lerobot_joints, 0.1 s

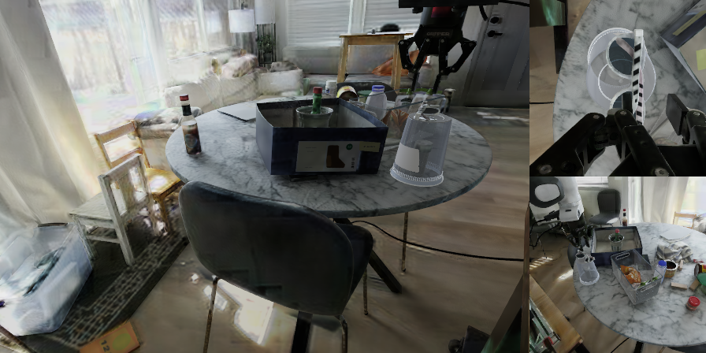R joints 2 -21 -14 -152 -6 134 79, 398 -80 206, 2 1 -100, 100 5 3, 38. Camera 258 610 336, 58 -66 -47, -77 -64 -5
{"j1.pos": 1.9, "j2.pos": -21.0, "j3.pos": -13.9, "j4.pos": -152.0, "j5.pos": -5.9, "j6.pos": 133.8, "j7.pos": 79.5, "grip.pos": 43}

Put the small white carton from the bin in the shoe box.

{"j1.pos": 0.8, "j2.pos": -9.3, "j3.pos": -17.2, "j4.pos": -139.8, "j5.pos": -0.2, "j6.pos": 129.1, "j7.pos": 78.6, "grip.pos": 44}
